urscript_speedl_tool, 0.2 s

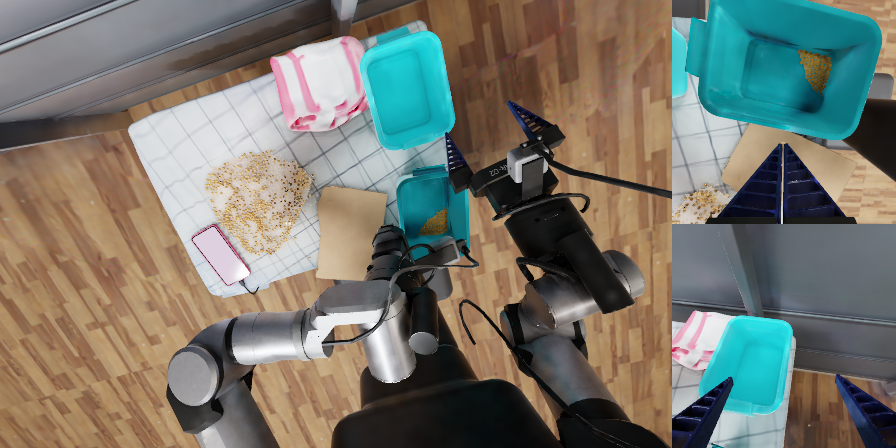R 233 594 -44, -37 58 72, 89 -1 46, 103. L 131 669 -272, 28 96 8, 38 -4 -92, 4. Camera 811, 1 94 -34, 100 -1 0

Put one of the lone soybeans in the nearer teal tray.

speedl(in_tool([0.000, 0.000, 0.000, 0.00, 0.00, 0.00]), a=5) # right
rq_move(0) # right
speedl(in_tool([0.115, 0.011, 0.076, -0.06, 0.16, 0.41]), a=5) # left
rq_move(255) # left
